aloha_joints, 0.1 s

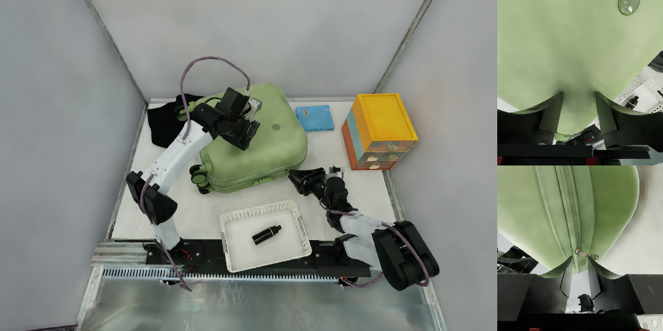R joints 19 66 7 45 -10 88, 276 -136 121, 84 49 -24, -22 -10 -97, 24. L joints -37 103 113 -66 -3 -1, 337 58 256, 47 -30 -83, -57 -82 -3, 58. Camera -161 2 956, 49 3 -87, 1 -100 -3
[-0.652, 1.799, 1.976, -1.155, -0.051, -0.012, 0.68, 0.334, 1.145, 0.124, 0.780, -0.174, 1.538, 0.29]

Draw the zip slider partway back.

[-0.648, 1.841, 1.952, -1.198, -0.035, -0.032, 0.68, 0.332, 1.143, 0.130, 0.775, -0.177, 1.535, 0.30]
